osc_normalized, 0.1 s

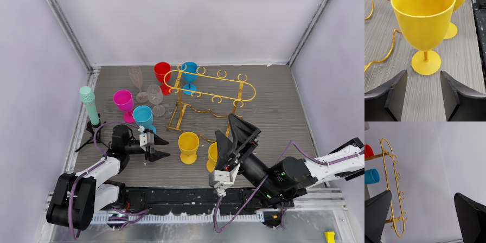R 106 -78 442, 70 70 14, 3 -23 97, 86. L 186 107 117, 11 -98 -14, -99 -10 -2, 46. Camera -170 25 965, 50 2 -87, -1 -100 -2

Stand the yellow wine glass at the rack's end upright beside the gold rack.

[0.000, 0.000, 0.000, 0.000, 0.000, 0.000, -1.00, 0.003, -0.011, 0.039, 0.005, 0.002, -0.001, -0.06]
